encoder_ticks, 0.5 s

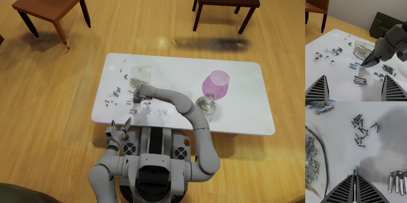R joints 26 8 -116 -64 -110 46 -20, 567 182 28, 26 26 -93, -96 1 -27, 4. L joints 142 -17 -8 -167 -17 31 -12, 350 244 133, 92 -4 -39, 10 -94 33, 119. Camera -126 8 1333, 47 3 -88, 7 -100 1
2345,2140,729,1315,800,2577,1819,4,3663,1849,1951,152,1859,2406,1909,119

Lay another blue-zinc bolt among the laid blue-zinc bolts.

2342,2140,728,1315,797,2575,1816,0,3663,1849,1951,152,1859,2406,1909,119
